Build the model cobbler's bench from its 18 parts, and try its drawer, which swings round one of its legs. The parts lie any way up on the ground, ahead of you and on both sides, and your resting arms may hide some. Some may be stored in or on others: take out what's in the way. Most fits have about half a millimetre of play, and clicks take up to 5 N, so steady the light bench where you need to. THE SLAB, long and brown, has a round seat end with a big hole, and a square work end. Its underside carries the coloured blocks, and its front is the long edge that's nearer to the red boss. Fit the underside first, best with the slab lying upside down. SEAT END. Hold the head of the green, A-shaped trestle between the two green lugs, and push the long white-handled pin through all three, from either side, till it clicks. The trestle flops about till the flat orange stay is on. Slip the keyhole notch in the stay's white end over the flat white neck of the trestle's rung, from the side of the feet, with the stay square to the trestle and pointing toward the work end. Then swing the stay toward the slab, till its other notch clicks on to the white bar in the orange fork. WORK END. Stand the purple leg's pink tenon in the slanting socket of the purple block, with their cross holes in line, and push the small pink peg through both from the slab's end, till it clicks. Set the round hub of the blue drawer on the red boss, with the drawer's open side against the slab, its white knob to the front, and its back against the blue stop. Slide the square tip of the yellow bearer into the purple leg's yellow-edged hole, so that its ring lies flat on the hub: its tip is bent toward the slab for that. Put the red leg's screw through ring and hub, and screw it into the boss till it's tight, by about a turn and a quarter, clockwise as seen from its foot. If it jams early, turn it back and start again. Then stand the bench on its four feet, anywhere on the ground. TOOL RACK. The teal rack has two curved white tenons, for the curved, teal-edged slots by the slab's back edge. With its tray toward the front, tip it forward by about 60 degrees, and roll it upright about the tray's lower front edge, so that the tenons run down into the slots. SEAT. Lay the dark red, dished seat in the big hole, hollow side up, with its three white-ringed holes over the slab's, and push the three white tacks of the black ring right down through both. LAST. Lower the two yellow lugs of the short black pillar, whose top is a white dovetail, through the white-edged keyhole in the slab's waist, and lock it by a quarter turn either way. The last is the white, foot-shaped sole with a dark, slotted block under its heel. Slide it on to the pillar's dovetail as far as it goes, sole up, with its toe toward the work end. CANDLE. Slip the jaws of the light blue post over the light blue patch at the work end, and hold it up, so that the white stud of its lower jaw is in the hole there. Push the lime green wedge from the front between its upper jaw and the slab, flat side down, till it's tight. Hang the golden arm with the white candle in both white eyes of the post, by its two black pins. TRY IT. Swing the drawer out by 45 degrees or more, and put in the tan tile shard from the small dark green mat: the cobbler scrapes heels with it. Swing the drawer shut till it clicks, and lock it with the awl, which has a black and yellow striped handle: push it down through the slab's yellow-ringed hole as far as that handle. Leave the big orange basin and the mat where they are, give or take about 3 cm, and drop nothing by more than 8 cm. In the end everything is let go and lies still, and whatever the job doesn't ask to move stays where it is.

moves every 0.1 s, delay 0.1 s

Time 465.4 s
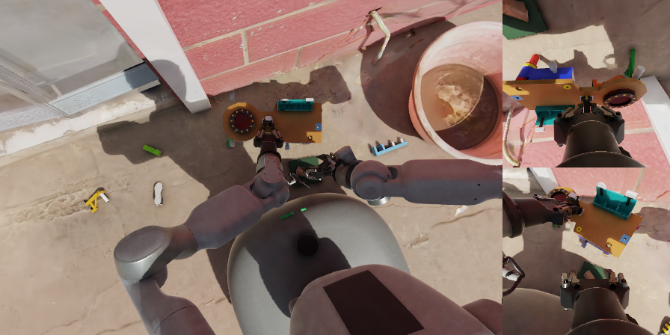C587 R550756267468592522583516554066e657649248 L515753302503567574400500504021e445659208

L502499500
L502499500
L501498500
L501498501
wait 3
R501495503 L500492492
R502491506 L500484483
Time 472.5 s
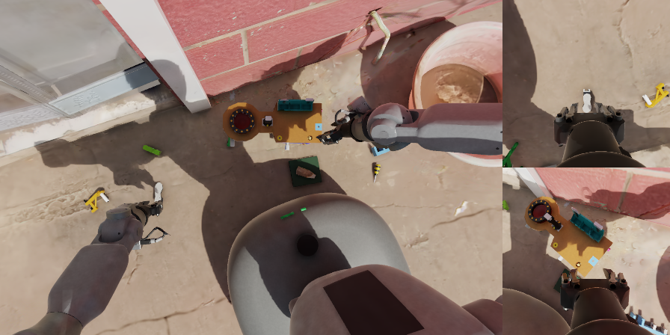C587 R562748292473596513577513562066e652621267 L416772235498598519400499496042e413621171

L497525504499500499500
L500525503
L496519501
L498514500
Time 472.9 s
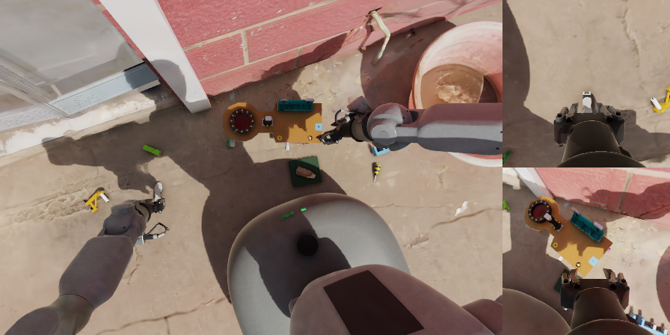C587 R562748292473596513577513562066e652621267 L416780236499598518400500496042e415627177

L500511500
L500506500500500500460
L501503499500500500460
L502501499500499500470
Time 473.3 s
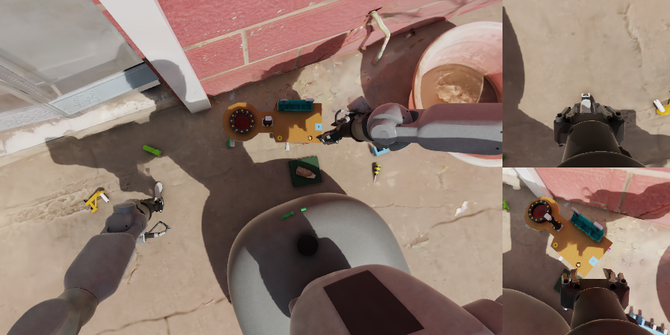C587 R562748292473596513577513562066e652621267 L415783236499598518400499496027e416630179

L502501499500499500478
L502501499500500500478
L502501499499500500478
L502497499
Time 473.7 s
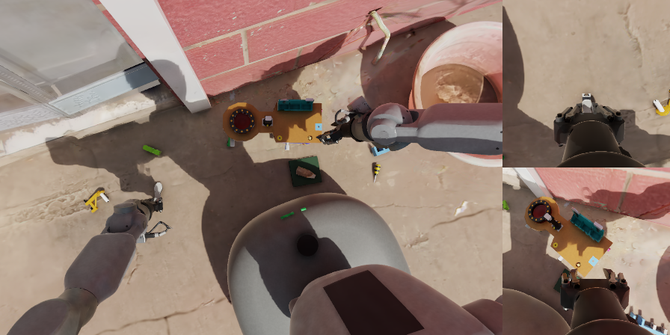C587 R562748292473596513577513562066e652621267 L415783237498598519400499496023e416629179

L501492499
L500480501
L498471502
L500467503
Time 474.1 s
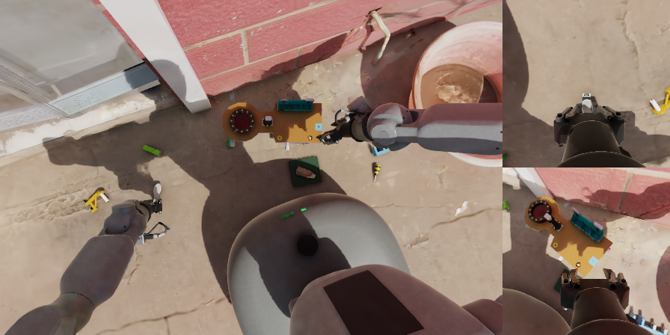C587 R562748292473596513577513562066e652621267 L415779235498599517400499496023e414626176

L502467504
L502479505
L502492505
L501498502
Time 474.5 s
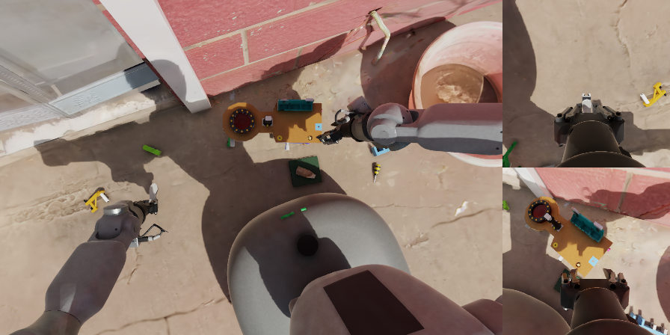C587 R562748292473596513577513562066e652621267 L415769236498598517400499496023e412620171

L499498502
L499499502
L498499502
L498499502
L499499502
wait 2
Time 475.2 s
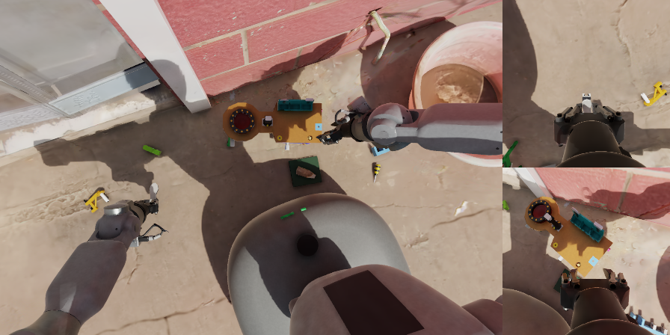C587 R562748292473596513577513562066e652621267 L416769236498598518400499496023e412619171

hold
L517485510502507498490
L533471520503514497490
L546465525503517496490
L548466525503517496490
L548467525503517496490
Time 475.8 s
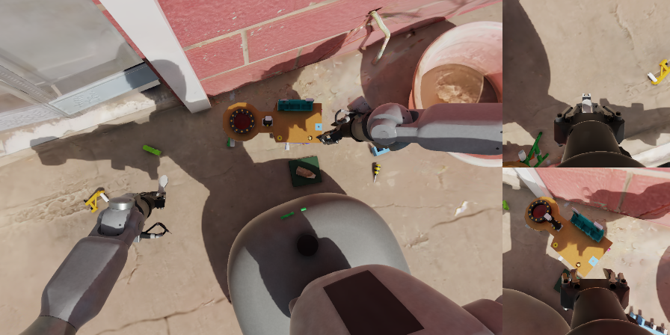C587 R562748292473596513577513562066e652621267 L427758244505598521401502515023e412616170

L547469525503518496490
L542474522503516497490e500489516
L536480519502513498490e500489518
L532484513501512498490
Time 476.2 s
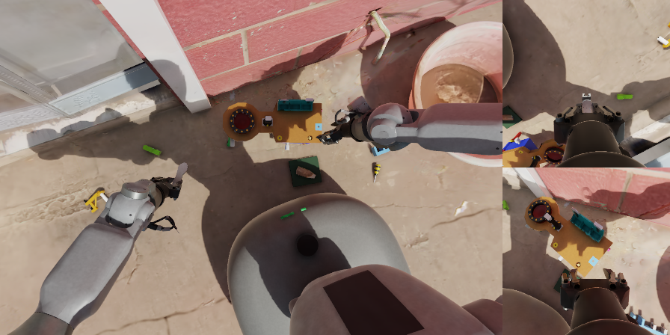C587 R562748292473596513577513562066e652621267 L444746254514596523407504537023e411612173

L521490508500508498490
L521491509501508498490
L526489512501510498490
L533486516502512498490e503489524
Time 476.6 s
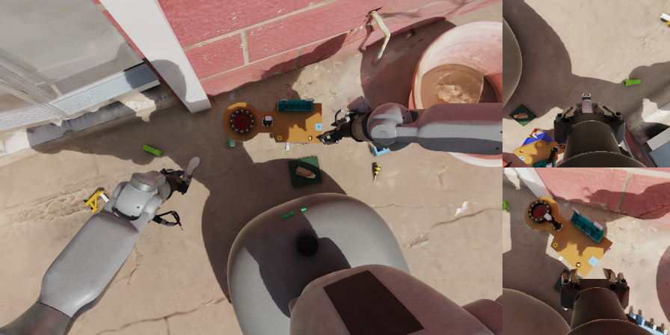C587 R562748292473596513577513562066e652621267 L455741259520596522414506551023e412610179

L523490511501508498490e503489520
L522492508501509498490
L525492510501511498490
L532489517502512498490
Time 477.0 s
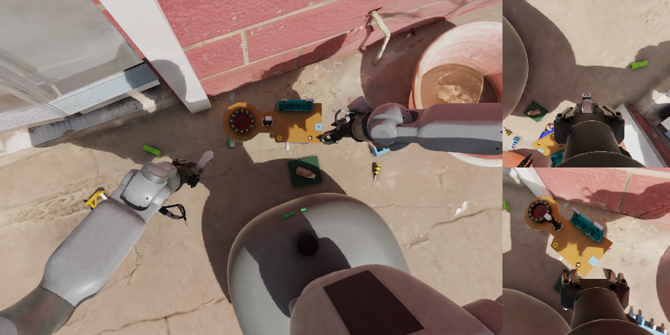C587 R562748292473596513577513562066e652621267 L463737264525595521421507561023e413607186

L520493511501508499490e505491521
L520494512501508499490e507490524
L524494513501511499490
L532492516502513498490
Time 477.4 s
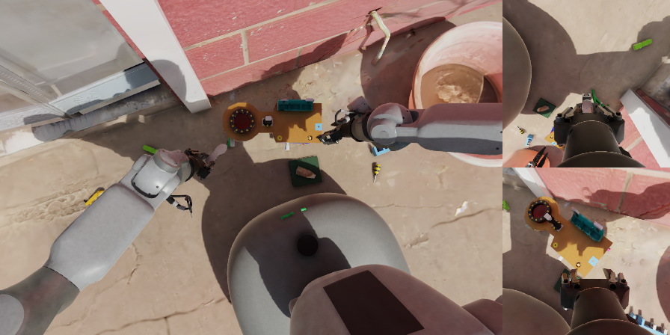C587 R562748292473596513577513562066e652621267 L474733270529594519431507572023e415605194

L518495510501507498490
L519496511501507498490
L525496515502511498490e513494528
L533494519502514498490e517493534
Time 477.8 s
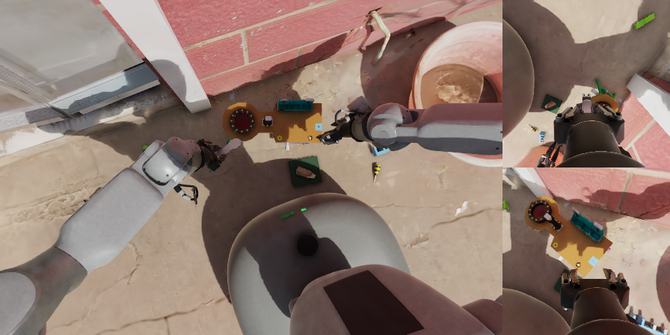C587 R562748292473596513577513562066e652621267 L483731275535592517441507581023e419604202

L516498510501507500490
L516500510501507499490
L526499514501511498490
L532498518502513498490
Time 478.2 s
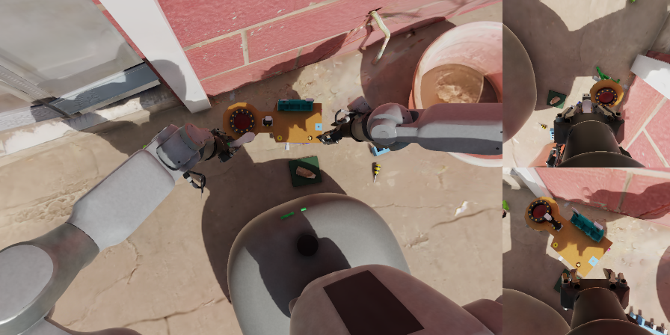C587 R562748292473596513577513562066e652621267 L493729280539591514454506588023e424602212

L531500519502512498490
L530502518502512498490
L531502518502513498490
L530503518502513498490e527502529
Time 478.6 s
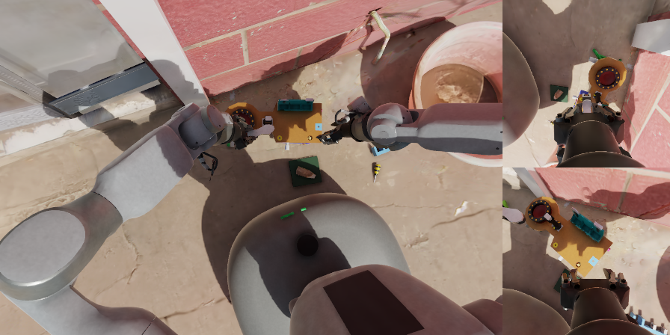C587 R562748292473596513577513562066e652621267 L506729288544590509471505596023e432604224

L531505519502512498490e529504529
L528507517501512499490
L527509517502512499490
L527509518502511498490
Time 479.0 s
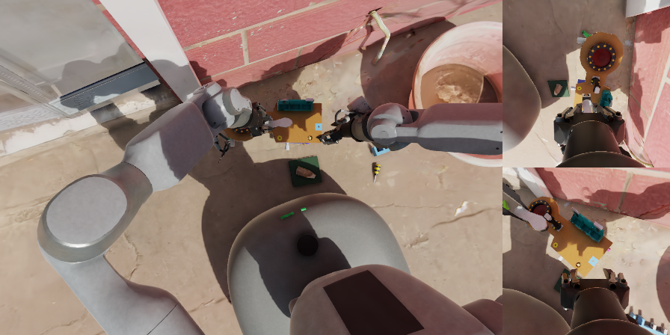C587 R562748292473596513577513562066e652621267 L519730295547588503490503599023e444606234

L524508515501510498490
L516507512501507499490
L509511508501504500490
L505514504
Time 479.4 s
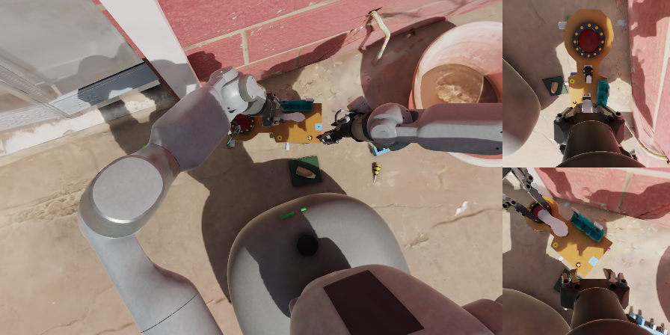C587 R562748292473596513577513562066e652621267 L528733300549587499502500600023e453610241

L504514500
L502512500500501500490
L502510500
L498508499e499512497
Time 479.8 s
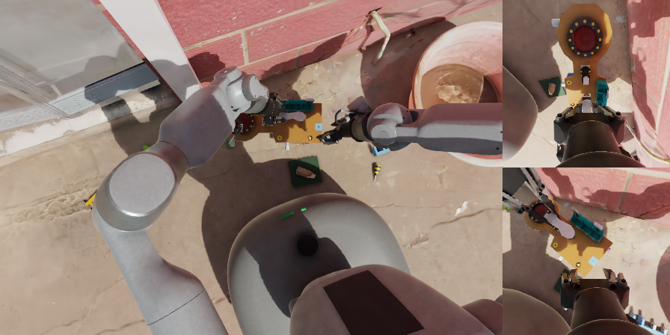C587 R562748292473596513577513562066e652621267 L530737301549587498504500600023e455614242

L494506498e495511495
L493504499
L494503499
L497502499
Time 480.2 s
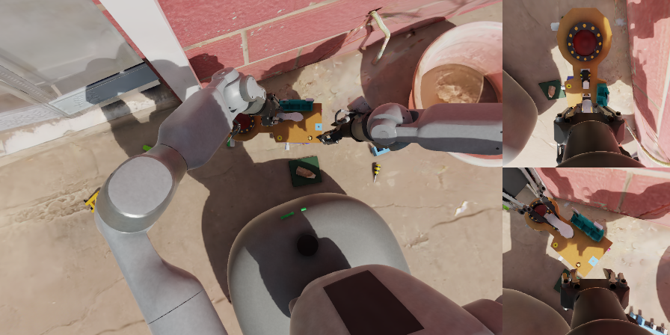C587 R562748292473596513577513562066e652621267 L527739301549587498504500600023e455617241

L499502498
L500502498
L500502498
L500502498
L500501498
L500501498
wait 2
L498501499500501499490
L495501499
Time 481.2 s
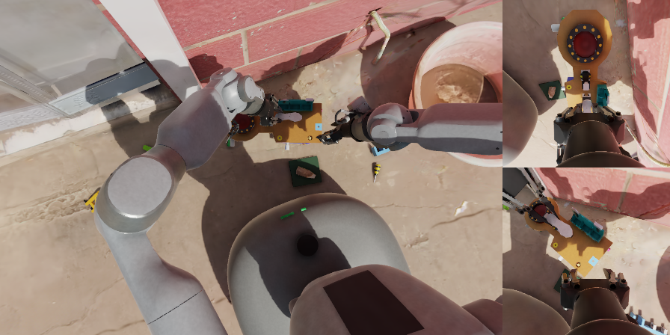C587 R562748292473596513577513562066e652621267 L527739301550587498504500600023e454617241

L492501500
L492501501
L495501500
L498500501
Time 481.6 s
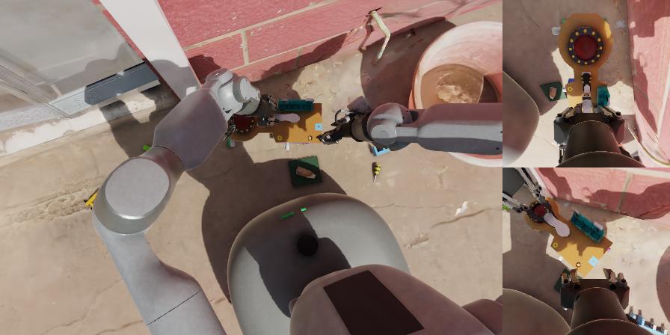C587 R562748292473596513577513562066e652621267 L525739301550586498505500600023e453617240

L499500500
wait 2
L498501501
L496501502500499500490
L495501502
L495501500
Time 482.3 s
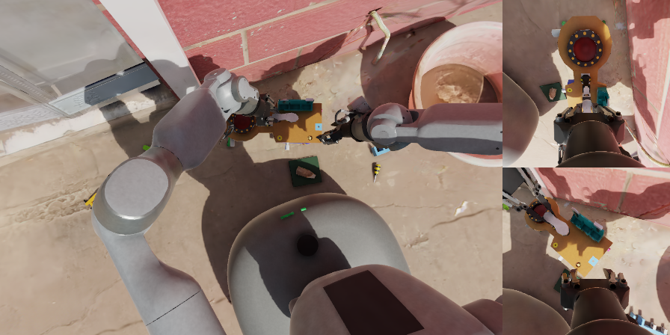C587 R562748292473596513577513562066e652621267 L524739301550587498504500600023e453617240

L496500500
L496501500
L496501500e496505496
L495501500e496506496
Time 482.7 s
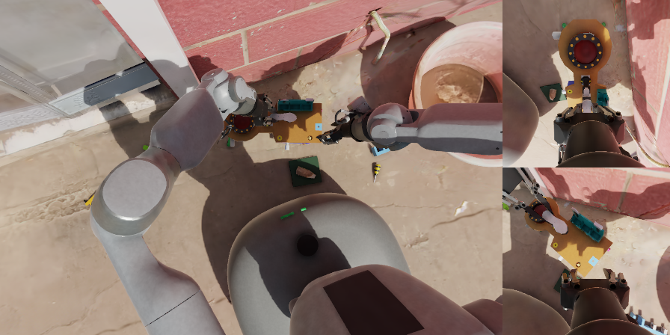C587 R562748292473596513577513562066e652621267 L522740301550587498504500600023e452618239

L497500501
L497500501
L498500501
hold
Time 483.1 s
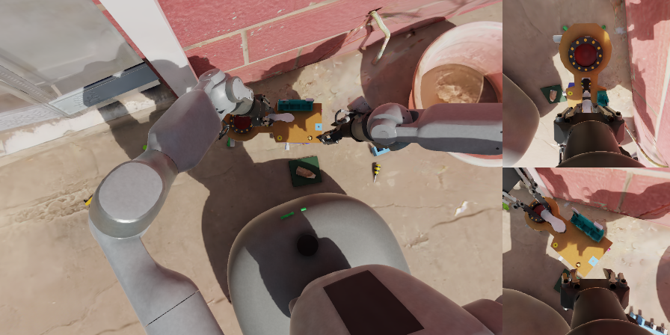C587 R562748292473596513577513562066e652621267 L521740301550587498504500600023e451619238

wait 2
L497500500
L494500501
L492500501500499501490
L493500501
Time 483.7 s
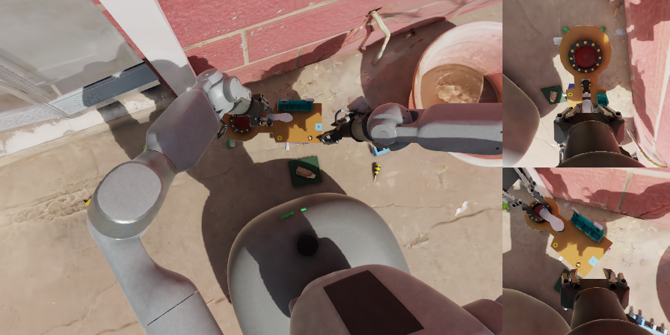C587 R562748292473596513577513562066e652621267 L519740301550587498504500600023e451619238

L494500500
L494500500
L494500500
L496500500
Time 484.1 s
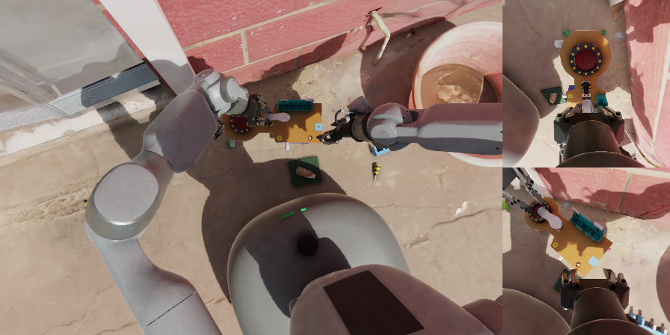C587 R562748292473596513577513562066e652621267 L518740301550587498503500600023e450619237

L497500501
L497500501
L497500500
L498500500
L498500500
L498500500
hold
L499501500500500500515
L499501500500500500515
L500500500500500500513
